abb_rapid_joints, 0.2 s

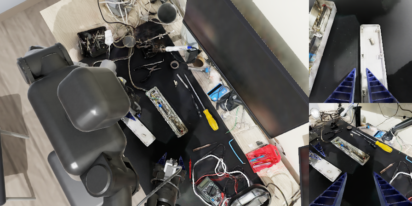R joints 57 -77 -4 -136 13 -12 -39, 215 -232 157, 61 61 -50, 71 -71 0, 58. L joints 7 33 -36 -128 -141 -60 -51, 178 10 28, 14 -66 -74, -98 -21 1, 24. Camera 92 -287 1471, 13 21 -97, 85 -52 0
T_ROB_R: MoveAbsJ [57.2,-76.7,-4.1,-135.8,13.1,-12.4,-39.5], vmax, fine, tool0;
T_ROB_R: g_MoveTo 58.4;
T_ROB_L: MoveAbsJ [6.9,33.3,-35.6,-127.5,-140.8,-60.0,-51.3], vmax, fine, tool0;
T_ROB_L: g_MoveTo 23.6;

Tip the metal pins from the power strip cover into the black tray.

T_ROB_R: g_MoveTo 59.0;
T_ROB_L: MoveAbsJ [6.5,32.5,-36.1,-126.1,-141.3,-59.4,-50.9], vmax, fine, tool0;
T_ROB_L: g_MoveTo 22.4;
